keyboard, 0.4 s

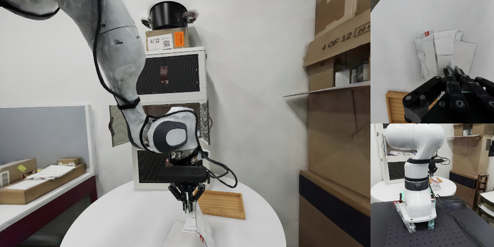R -5 325 495, 3 100 2, -98 3 19, 9. Camera 463, 0 7 100, 100 5 0

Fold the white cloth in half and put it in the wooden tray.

> d24 r11 w14 i1 q17 l3 x9
